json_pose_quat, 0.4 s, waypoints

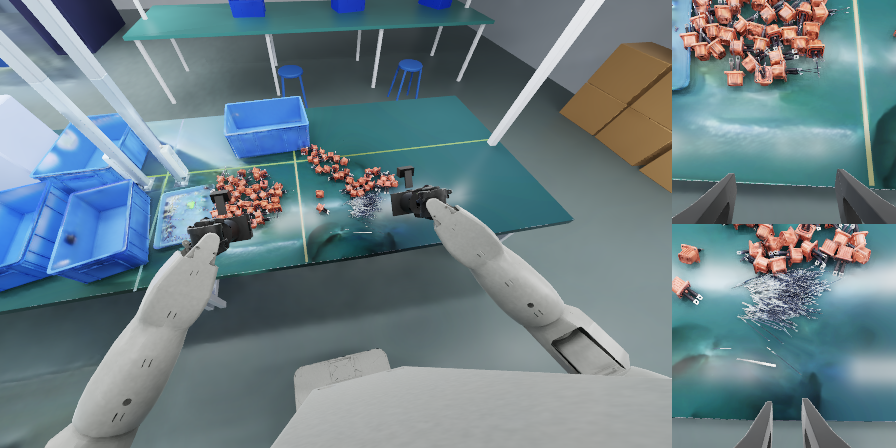R 566 -248 301, 65 0 -76, 0 -100 0, 17. L 565 256 304, 65 0 -76, 0 -100 0, 57. Base. Head -12 57. Camera 170 45 851, 53 -12 -84, -20 -98 2
{"right": {"position": [0.566, -0.248, 0.301], "rotation": [0.002, 0.939, 0.002, 0.345], "gripper": 0.017}, "left": {"position": [0.565, 0.256, 0.304], "rotation": [0.001, -0.938, -0.001, -0.347], "gripper": 0.057}, "base": [0.000, 0.000, 0.000], "head": [-0.205, 1.002]}

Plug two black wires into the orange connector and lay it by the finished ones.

{"right": {"rotation": [0.001, 0.938, 0.002, 0.345], "gripper": 0.018}, "left": {"position": [0.566, 0.255, 0.304], "gripper": 0.058}, "base": [0.016, 0.011, 0.000]}
